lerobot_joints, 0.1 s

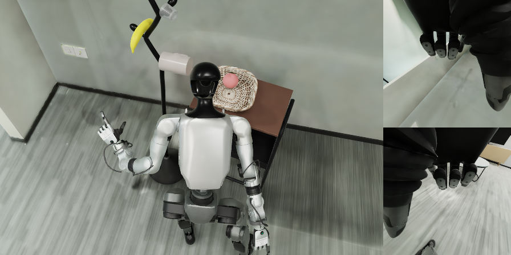R joints 5 -12 -12 88 63 4 0, -360 -225 568, 18 -6 -98, 98 3 18, 91, tips -27 -51 133, -35 -166 122, -3 -86 83, 10 -91 81, 23 -97 75. L joints -7 16 41 24 21 -55 52, 136 384 842, 97 -22 6, 13 77 62, 93, tips -9 46 137, -17 165 129, 9 90 84, 21 92 80, 32 98 73. Camera -760 99 2098, 55 -4 -83, -7 -100 0
{"right_j1.pos": 5.1, "right_j2.pos": -12.2, "right_j3.pos": -12.5, "right_j4.pos": 88.0, "right_j5.pos": 63.3, "right_j6.pos": 3.8, "right_j7.pos": 0.1, "right_grip.pos": 100, "right_thumb_x.pos": -26.6, "right_thumb_y.pos": -50.7, "right_thumb_z.pos": 132.5, "right_index_x.pos": -34.7, "right_index_y.pos": -166.0, "right_index_z.pos": 122.2, "right_middle_x.pos": -2.7, "right_middle_y.pos": -85.9, "right_middle_z.pos": 83.4, "right_ring_x.pos": 10.5, "right_ring_y.pos": -90.5, "right_ring_z.pos": 81.3, "right_little_x.pos": 23.0, "right_little_y.pos": -97.3, "right_little_z.pos": 75.2, "left_j1.pos": -7.5, "left_j2.pos": 16.4, "left_j3.pos": 41.4, "left_j4.pos": 23.6, "left_j5.pos": 21.5, "left_j6.pos": -54.7, "left_j7.pos": 51.7, "left_grip.pos": 100, "left_thumb_x.pos": -8.6, "left_thumb_y.pos": 46.2, "left_thumb_z.pos": 136.9, "left_index_x.pos": -17.5, "left_index_y.pos": 164.9, "left_index_z.pos": 129.2, "left_middle_x.pos": 8.6, "left_middle_y.pos": 90.0, "left_middle_z.pos": 84.1, "left_ring_x.pos": 21.3, "left_ring_y.pos": 92.3, "left_ring_z.pos": 80.4, "left_little_x.pos": 31.6, "left_little_y.pos": 98.3, "left_little_z.pos": 72.7}

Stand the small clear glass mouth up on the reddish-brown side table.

{"right_j1.pos": 5.1, "right_j2.pos": -12.2, "right_j3.pos": -12.5, "right_j4.pos": 88.0, "right_j5.pos": 63.3, "right_j6.pos": 3.8, "right_j7.pos": 0.1, "right_grip.pos": 100, "right_thumb_x.pos": -26.6, "right_thumb_y.pos": -50.7, "right_thumb_z.pos": 132.5, "right_index_x.pos": -34.7, "right_index_y.pos": -166.0, "right_index_z.pos": 122.2, "right_middle_x.pos": -2.7, "right_middle_y.pos": -85.9, "right_middle_z.pos": 83.4, "right_ring_x.pos": 10.5, "right_ring_y.pos": -90.5, "right_ring_z.pos": 81.3, "right_little_x.pos": 23.0, "right_little_y.pos": -97.3, "right_little_z.pos": 75.2, "left_j1.pos": -9.9, "left_j2.pos": 17.9, "left_j3.pos": 48.0, "left_j4.pos": 11.2, "left_j5.pos": 34.5, "left_j6.pos": -64.2, "left_j7.pos": 60.8, "left_grip.pos": 100, "left_thumb_x.pos": -8.6, "left_thumb_y.pos": 46.2, "left_thumb_z.pos": 136.9, "left_index_x.pos": -17.5, "left_index_y.pos": 164.9, "left_index_z.pos": 129.2, "left_middle_x.pos": 8.6, "left_middle_y.pos": 90.0, "left_middle_z.pos": 84.1, "left_ring_x.pos": 21.3, "left_ring_y.pos": 92.3, "left_ring_z.pos": 80.4, "left_little_x.pos": 31.6, "left_little_y.pos": 98.3, "left_little_z.pos": 72.7}
